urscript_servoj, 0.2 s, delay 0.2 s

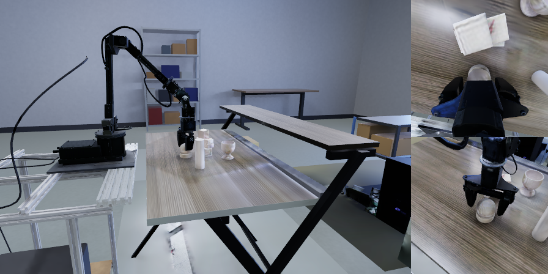R joints -5 4 39 0 47 -21, 247 -21 46, 0 -1 -100, 26 -96 1, 56. Camera 111 -864 283, 24 94 -24, 97 -24 0
servoj([-0.0946, 0.0771, 0.6824, 0.0081, 0.8152, -0.3744])
rq_move(2)

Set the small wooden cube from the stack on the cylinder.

servoj([-0.0892, 0.0134, 0.6502, 0.0149, 0.9103, -0.3946])
